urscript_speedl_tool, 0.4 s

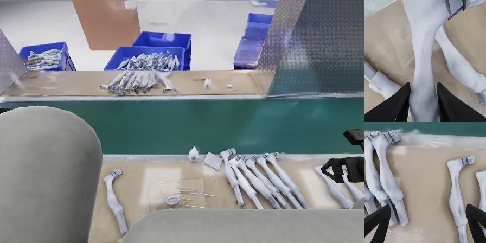R 494 516 286, -2 88 47, 100 -1 7, 88. L -431 594 301, 5 99 14, 90 2 -43, 31. Base. Camera 676, 0 72 69, 100 0 0

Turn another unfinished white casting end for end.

speedl(in_tool([0.000, 0.000, 0.000, 0.00, 0.00, 0.00]), a=5) # right
rq_move(1) # right
speedl(in_tool([-0.029, 0.026, -0.002, -0.22, 0.03, 1.47]), a=5) # left
rq_move(255) # left
set_base([0.000, 0.000, 0.000])
